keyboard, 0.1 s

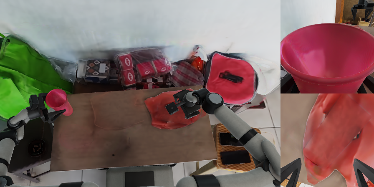R 193 946 332, -15 99 -7, -45 -1 89, 80. L -359 878 338, 89 17 41, 42 0 -91, 76. Camera 1048, 0 92 40, 100 1 0

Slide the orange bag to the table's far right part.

R> r2 z10 L> x17
